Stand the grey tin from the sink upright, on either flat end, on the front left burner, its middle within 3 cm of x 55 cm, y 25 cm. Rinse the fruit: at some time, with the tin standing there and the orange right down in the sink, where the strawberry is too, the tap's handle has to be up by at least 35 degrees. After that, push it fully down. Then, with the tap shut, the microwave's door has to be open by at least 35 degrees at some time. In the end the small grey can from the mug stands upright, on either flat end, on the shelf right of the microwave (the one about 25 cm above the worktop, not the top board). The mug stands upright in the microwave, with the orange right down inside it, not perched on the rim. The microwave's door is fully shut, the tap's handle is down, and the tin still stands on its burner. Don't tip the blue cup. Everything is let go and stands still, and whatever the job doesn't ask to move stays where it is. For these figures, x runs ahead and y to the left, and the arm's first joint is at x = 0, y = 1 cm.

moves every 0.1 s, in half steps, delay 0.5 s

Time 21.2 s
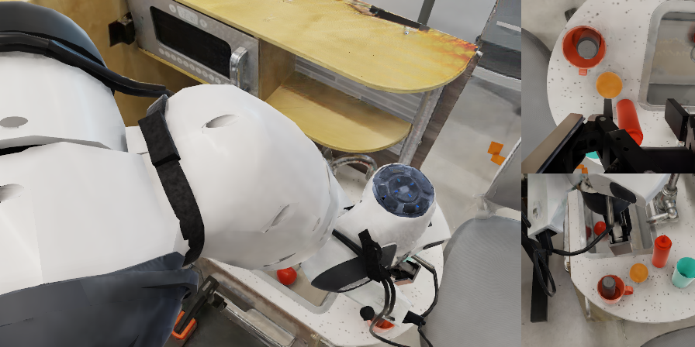C554 R551695332509598515416500554054e471554281

R519534513
R518532511
R518532509
R517532507
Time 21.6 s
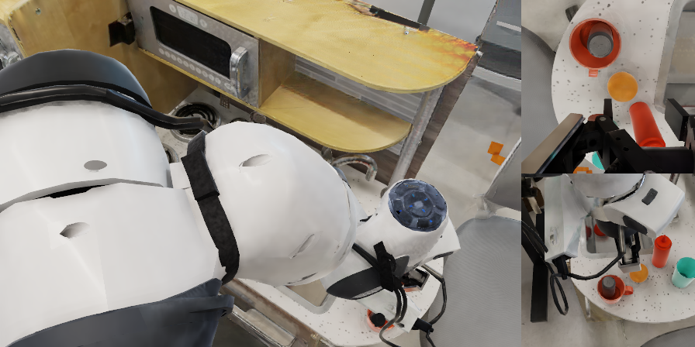C554 R555702333509598515417499555054e475561282

R515530508
R515524508
R515518508
R514514506
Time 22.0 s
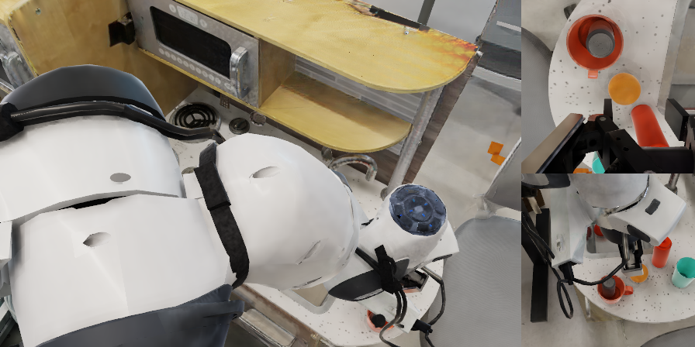C554 R556706334509598516417498555054e476565282

R513512507
R512510505
R510510505
R508508504
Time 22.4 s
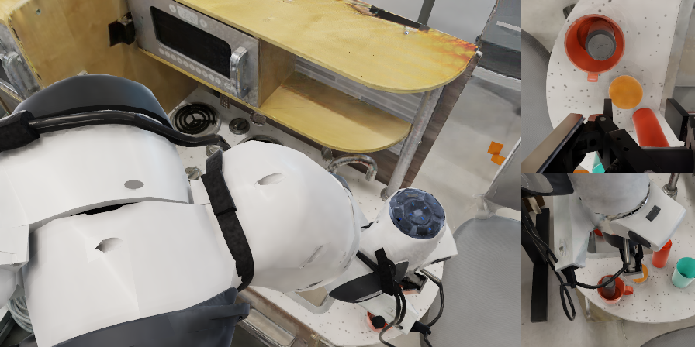C554 R556708335508598516417498555054e476567283

R505506503
hold
hold
R499498496
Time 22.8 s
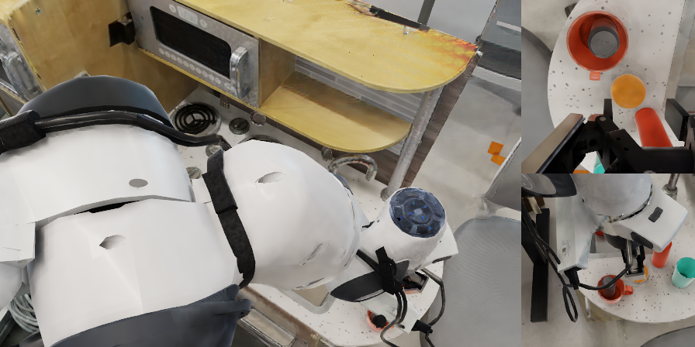C554 R557709335509598515416500555054e477568284

R499496496
R497498499
R497496499
R497496499
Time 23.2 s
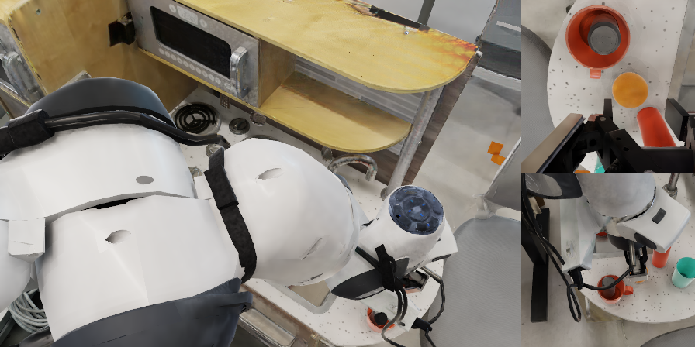C554 R558710336510598514417500556054e477569285

R497498499
R497498499
R497498499
R501524502
R504550507
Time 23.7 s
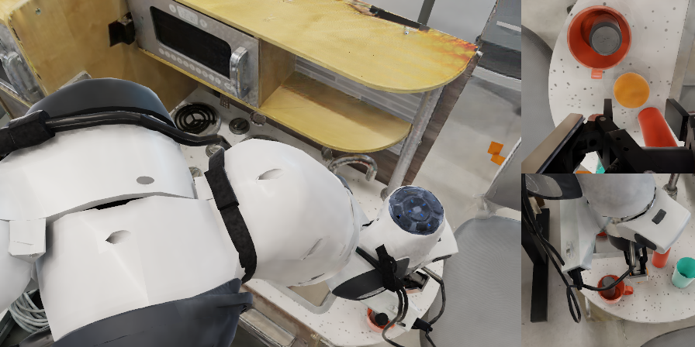C554 R558710335510599514417500556054e477570285

R505564509
R512572511
R515564514
R517552515
R519538515
R519528513
R516518510
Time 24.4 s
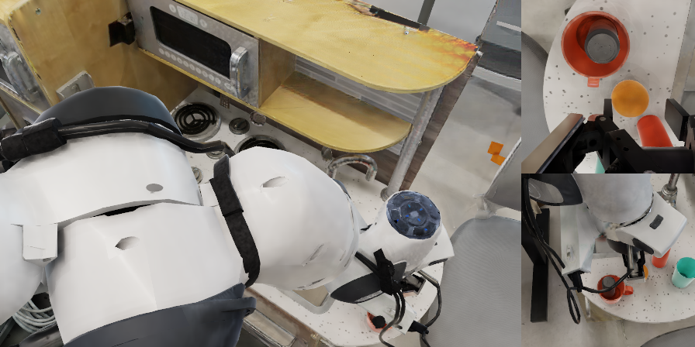C554 R557715335508599514417499556054e478573285

R513512508
R511510507
R510508505
R508510506
